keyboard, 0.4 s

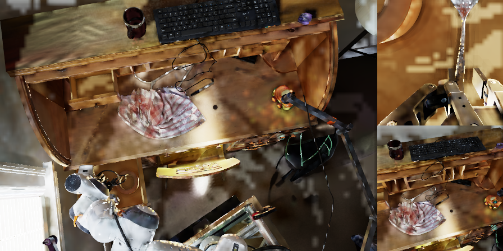R -464 1522 30, 0 100 0, -66 -1 -75, 29. Camera 1385, 0 98 22, 100 0 0

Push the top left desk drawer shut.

> d16 r86 s18 i1 e3 j1 x1
